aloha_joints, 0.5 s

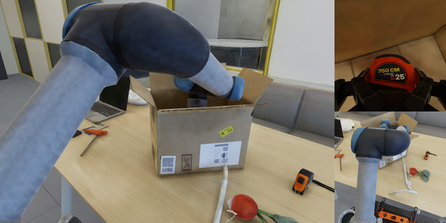R joints -167 -39 65 -93 -97 159, 639 250 66, -36 -20 -91, -56 83 4, 74. Camera 42 -190 538, 66 64 -39, 69 -72 0
[-2.922, -0.676, 1.128, -1.618, -1.690, 2.783, 0.87]

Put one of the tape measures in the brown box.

[-2.921, -0.677, 1.140, -1.629, -1.691, 2.779, 1.00]
